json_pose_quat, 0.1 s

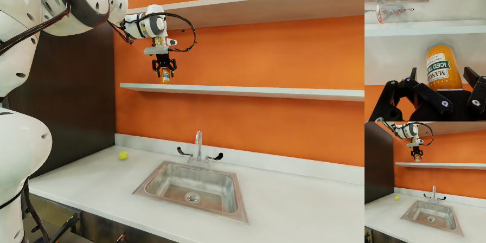R 733 -25 560, 43 -3 -90, 3 100 -2, 88. Camera -91 -364 423, 96 25 -15, 26 -96 5
{"arm": {"position": [0.733, -0.025, 0.560], "rotation": [0.221, 0.014, 0.975, -0.012], "gripper": 0.088}}

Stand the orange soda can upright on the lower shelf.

{"arm": {"position": [0.659, -0.015, 0.576], "rotation": [0.230, 0.015, 0.973, -0.004]}}
